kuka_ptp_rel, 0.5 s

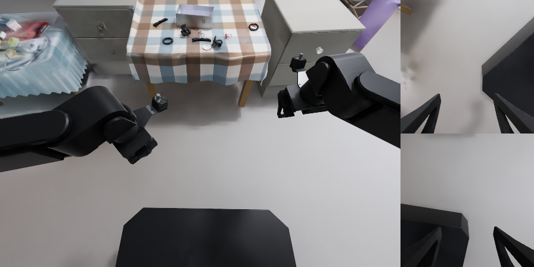R joints -45 46 62 -112 -53 -47 88, 513 -228 148, 17 1 -99, 18 -98 2, 68. L joints 47 -49 -77 130 46 30 -89, 413 179 149, 18 0 -98, -72 -68 -13, 69. Torso joints 219. Base. Camera 216 24 545, 49 0 -87, 1 -100 0

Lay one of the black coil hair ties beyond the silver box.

R: PTP_REL {A1 0.03, A2 0.05, A3 0.00, A4 0.00, A5 0.00, A6 0.00, A7 0.00}
R: GRIP(70.2)
L: GRIP(70.9)
SET_base({forward 24.6, left 0.2, turn_left 0.00})
